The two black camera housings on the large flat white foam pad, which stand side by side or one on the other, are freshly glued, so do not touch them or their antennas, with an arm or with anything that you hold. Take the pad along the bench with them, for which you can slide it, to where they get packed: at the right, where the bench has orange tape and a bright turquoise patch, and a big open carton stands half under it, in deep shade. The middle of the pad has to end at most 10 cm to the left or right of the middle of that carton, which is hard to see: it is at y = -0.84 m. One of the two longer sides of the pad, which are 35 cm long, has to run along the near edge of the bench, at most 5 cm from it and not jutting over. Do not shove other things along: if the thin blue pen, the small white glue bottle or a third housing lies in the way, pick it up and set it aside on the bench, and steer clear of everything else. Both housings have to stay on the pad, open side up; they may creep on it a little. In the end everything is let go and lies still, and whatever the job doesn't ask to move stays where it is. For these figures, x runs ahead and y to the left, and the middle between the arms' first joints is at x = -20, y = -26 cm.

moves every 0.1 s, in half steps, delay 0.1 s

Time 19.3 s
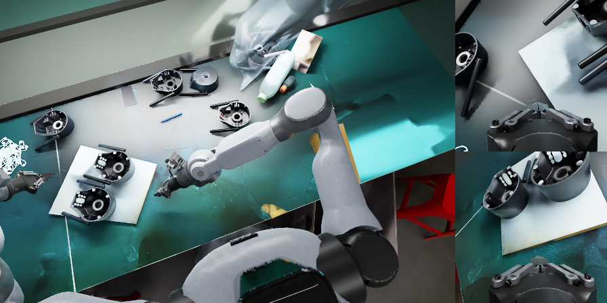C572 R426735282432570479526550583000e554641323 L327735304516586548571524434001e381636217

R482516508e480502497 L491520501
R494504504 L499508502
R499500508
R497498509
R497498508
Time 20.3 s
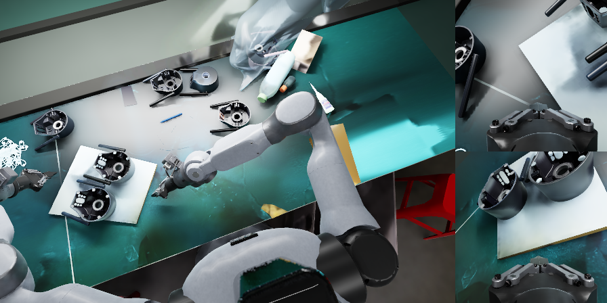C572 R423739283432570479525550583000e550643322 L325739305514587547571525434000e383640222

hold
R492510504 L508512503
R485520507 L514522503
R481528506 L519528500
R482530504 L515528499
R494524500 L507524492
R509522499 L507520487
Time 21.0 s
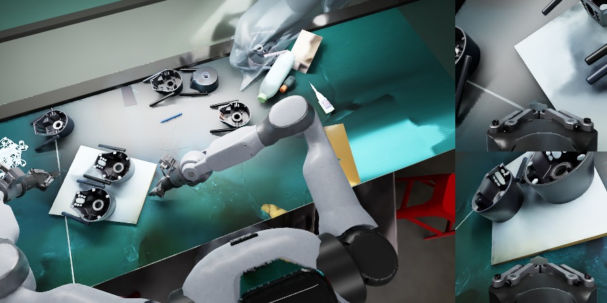C572 R419742284431570479525550583000e546646321 L328743307514587548571525434000e383641222

R513518498 L505514487e499492502
R515518501e502496501 L504512484e499490502
R509510499e497494501 L498508487
R507508498 L503506492
R507508498 L503506492
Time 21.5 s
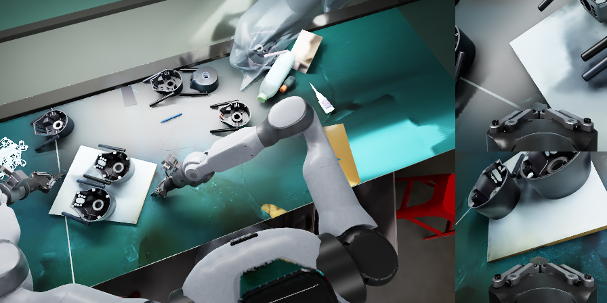C572 R420745284431569479525550583000e546646321 L329745305514587548571526434000e383639222

R507508498 L503506492
R507508498 L503506492
R507508498 L503506492
R507508498 L502506494
R507508498 L502506494
R496502499 L505502498
R485496501 L508498501
R479494505 L517498500
R477494511 L523500500
R479492512 L523500500
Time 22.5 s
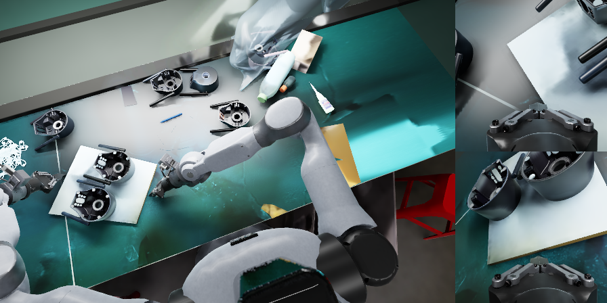C572 R418745284432570478525550583000e544646320 L330745305513587547571525434000e382638221

R480492510 L521500501
R492490510503498499500 L520498503501502496500e501486504
R502488511505496498500 L521496506502504494500e500488511
R519488518509494493500 L535498508498510493500
R532490522513492488500 L551498512499512491500
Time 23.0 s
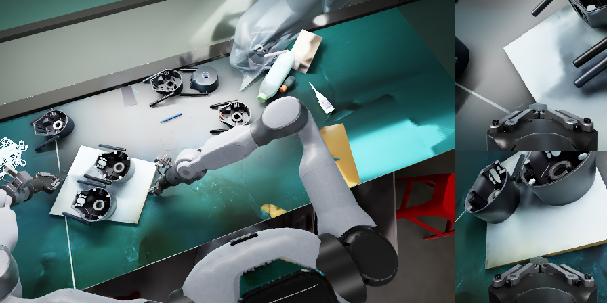C572 R418745286435573478524548584000e542644320 L334745304515587548571524434000e382635219

R552492532513490488500 L570498512496516488500
R565492532508490490500 L585500511492522487500
R580492533504492495500e569484516 L598498512485526488500
R585492529500494500500e586492516 L605498508483530489500
R590494522494500504500 L611498504481532489500
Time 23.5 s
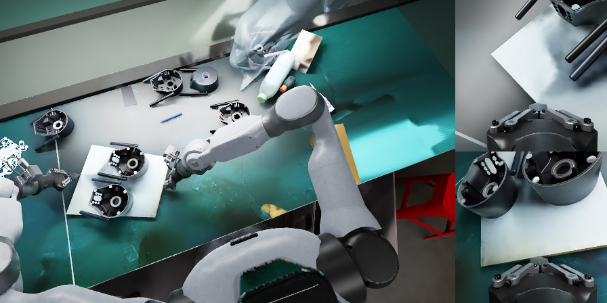C572 R432744292444580479521539590000e549636322 L347745305527588539563514424000e382633222

R589492517492500506500 L611498497480530491500
R591492518491502507500 L613496494482530491500
R592494516490506509500 L614496490483530489500
R592494510490506511500 L615496488483528488500
R593494508490506511500 L615496486485526488500
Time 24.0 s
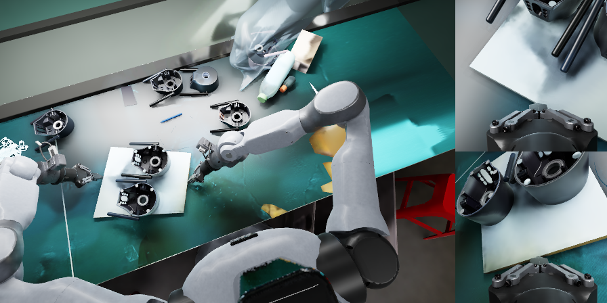C572 R459744297440575473520547586000e576634323 L373745301541590512540494409000e385629229

R593494506490508509500 L615496482487524489500
R592494505491508507500 L615494482490524488500
R590494503494508506500 L614494479491522488500
R590494503494508506500 L614494479491520488500
R589494500494508506500 L614494479494518487500
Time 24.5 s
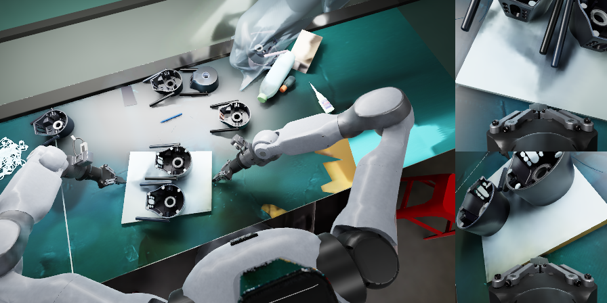C572 R482744299434570472522554581000e598633317 L396745296548588495524482405000e386626232

R589494502494508504500 L612494479496516488500
R589494502494508504500 L612494479498514489500
R589494502497508503500 L612494479498514489500
R500500500500500500500 L500500500500500500500
R500500500500500500500 L500500500500500500500
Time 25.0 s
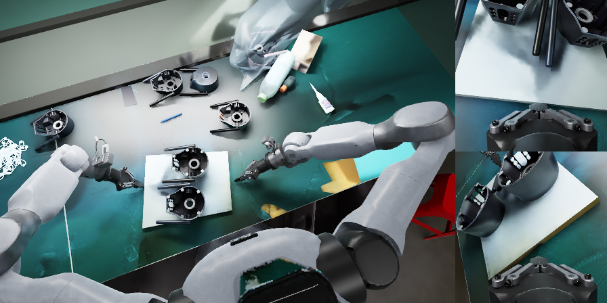C572 R505745299430567473526558577000e619630305 L416744290553584485511476404000e386624233

R504494499 L471500515504492506500
R520502503 L513498505
R498496499 L503498503
R498496499 L501498504
R498496499 L501498504
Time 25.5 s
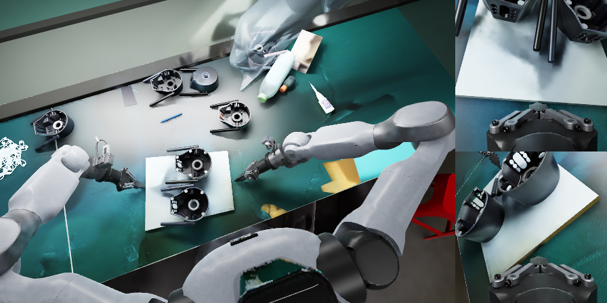C572 R506745299430567473526558577000e619630305 L415745291552584486513476404000e386624233

R498496499 L498498506
L498498506
L499500504
L499500504
L499498504
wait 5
R492504504 L501500492
R484506509 L502498484
R481506506 L509498486
R482504502 L515498493
R485502499 L518498498
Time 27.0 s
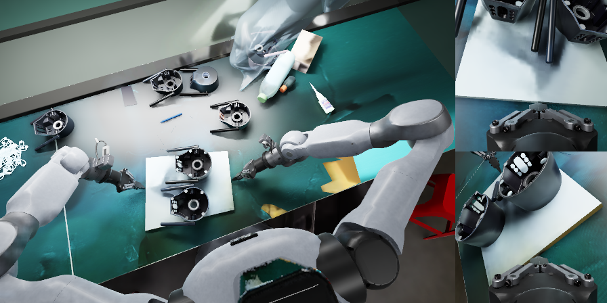C572 R502744300430566473525558577000e617631307 L415744290552585487514477404000e386623231

R490502499 L518498498
R497500501 L522496499
R505498504 L525494501
R522498510501502498500 L543494505502504494500
R535498515503504497500 L557494508503506492500
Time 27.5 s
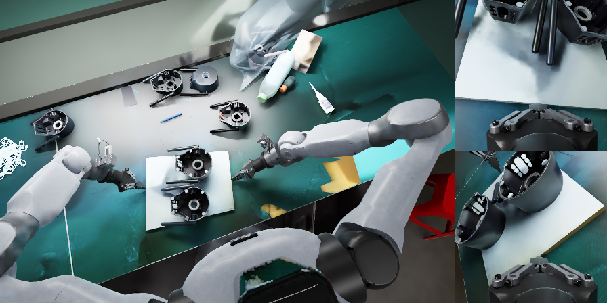C572 R502744301430567473526558577000e617631307 L417744290551585487514477404000e386623232

R553500517503506499500 L576496512503510492500
R564500517499508502500 L586498510500512494500
R575500521499508504500 L599496508500514494500
R583500523501508504500 L605496504498514493500
R586500522501510503500 L609496499498514493500
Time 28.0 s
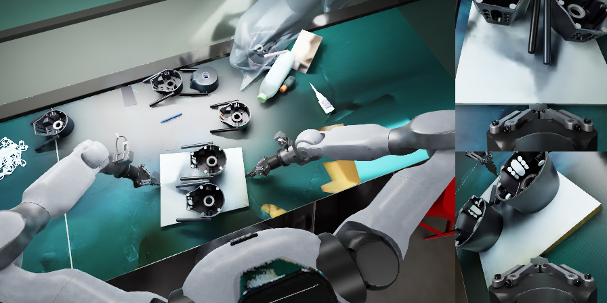C572 R518744305429566477529558576000e628629297 L433744294552584485506478403000e388622237

R587500518499510502500 L609496499500512494500
R586500516499510502500 L610496497503510492500
R586500516500510500500 L609494492503510492500
R586500514501508498500 L610494490503508491500e508516518
R584500513501508498500 L610494490503508491500e508520518
